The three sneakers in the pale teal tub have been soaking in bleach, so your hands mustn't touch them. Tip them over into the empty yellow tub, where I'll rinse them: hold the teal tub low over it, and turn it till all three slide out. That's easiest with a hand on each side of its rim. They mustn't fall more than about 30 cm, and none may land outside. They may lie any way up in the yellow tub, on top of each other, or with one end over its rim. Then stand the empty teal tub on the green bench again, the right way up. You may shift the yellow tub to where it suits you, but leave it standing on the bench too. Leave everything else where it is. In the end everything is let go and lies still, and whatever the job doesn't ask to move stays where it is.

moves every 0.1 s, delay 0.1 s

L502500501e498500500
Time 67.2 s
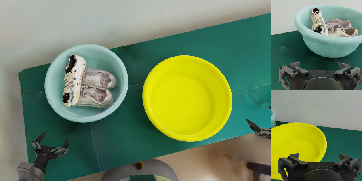C572 R607705291463558573589500545103e615675151 L416741278513558580599500484104e442707135

L507502502500503498500e493499501
L514503503500506495500e484499502
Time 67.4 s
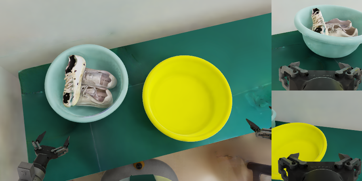C572 R607705291463558573589500545103e615675151 L417741278514558580599500483104e441707135

L519506504499508493500e477498503
L526507504498510491500e470496505
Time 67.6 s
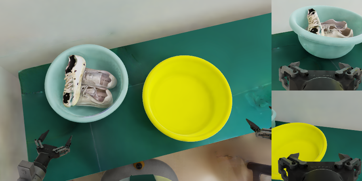C572 R607705291463558573589500545103e615675151 L420742279520557579597496478104e438707136

L531508503497512489500e464494507
L533510500495513488500e458492510
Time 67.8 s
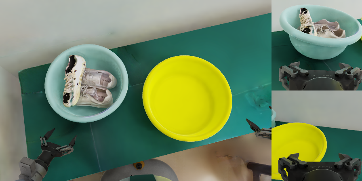C572 R607705291463558573589500545103e615675151 L427742280531556577595489470104e431706137

L534511497494514487500e454490513
L535510493493515486500e450486516
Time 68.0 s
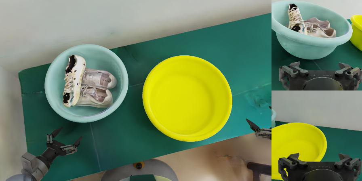C572 R607705291463558573589500545103e615675151 L434744279544555571590479461104e422704139

L532510488491516485500e447483521
L528511484488516485500e445479526
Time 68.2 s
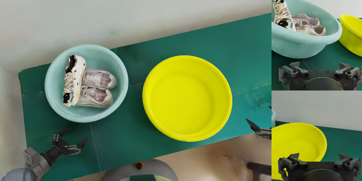C572 R607705291463558573589500545103e615675151 L442745278558553562582467453104e411701142

L522510482486514485500e445475530
L515509480484513486500e447470534
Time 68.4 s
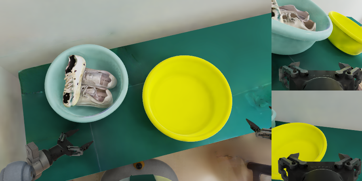C572 R607705291463558573589500545103e615675151 L448746274570550550571453447104e399696148

L507509479483512487500e449466539
L498507482482510489500e452461544
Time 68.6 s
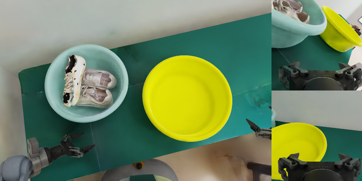C572 R607705291463558573589500545103e615675151 L452747270580547537560440447104e388689155

L489506486480507491500e457458548
L480504491480505493500e462454552
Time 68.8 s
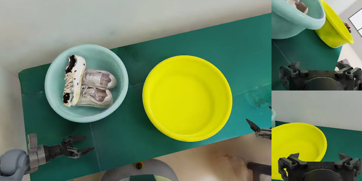C572 R607705291463558573589500545103e615675151 L452747267586544526550428452104e378681165

L472503497480502495500e469451555
L465501505481499498500e476449557
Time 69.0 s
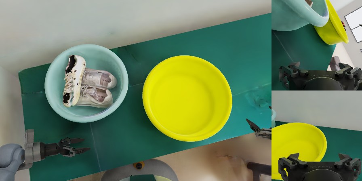C572 R607705291463558573589500545103e615675151 L448747265590541517544419462104e371671176

L459499512483498500500e483448558
L455497519484496503500e491448559
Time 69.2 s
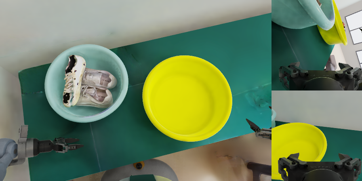C572 R607705291463558573589500545103e615675151 L441746267590541512543414473104e366660188

L449493530487494506500e499448557
L449487537490493507500e506449557
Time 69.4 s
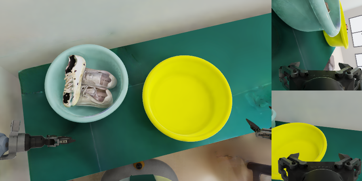C572 R607705291463558573589500545103e615675151 L432744272589544510545412484104e364649200

L449485541492492508500e512451555
L450480546495492510500e518454552
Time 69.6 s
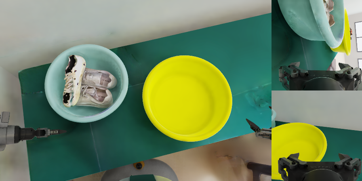C572 R607705291463558573589500545103e615675151 L422741280587548512549413493104e366639212

L452474551498493511500e523456548
L456469553501494511500e526460544
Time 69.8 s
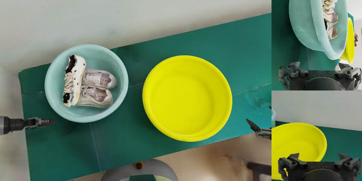C572 R607705291463558573589500545103e615675151 L413736290583554515555416499104e370629223

L462465554503494511500e529464540
L468462553504495510500e530468535
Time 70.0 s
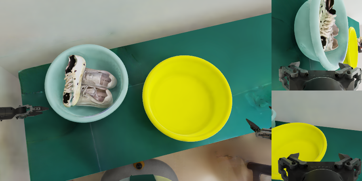C572 R607705291463558573589500545103e615675151 L404729301578560520561421501104e375621232

L475460551506497510500e530472531
L481461547506498509500e529476527
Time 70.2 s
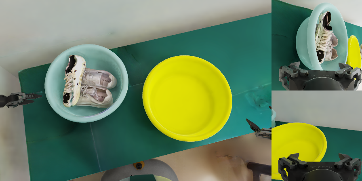C572 R607705291463558573589500545103e615675151 L399721312573564524566425500104e381614239

L487463542506498508500e527480522
L491467536506499507500e524484517
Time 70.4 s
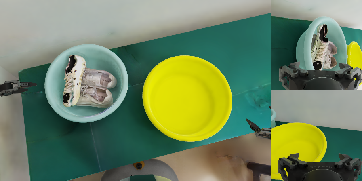C572 R607705291463558573589500545103e615675151 L396713322569567528570429498104e387610244

L494473528505500505500e519488513
L497479520503500503500e514492509
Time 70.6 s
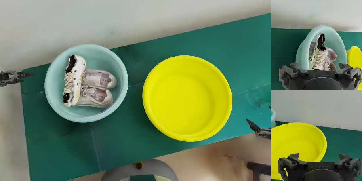C572 R607705291463558573589500545103e615675151 L394706329566569531573432496104e392606248

L498489511502500502500e508495505
L499496505e504498502
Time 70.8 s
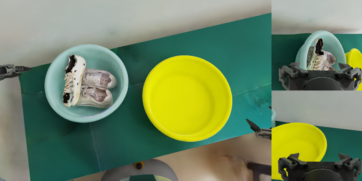C572 R607705291463558573589500545103e615675151 L394703332564569533574434494104e394605249

hold
hold
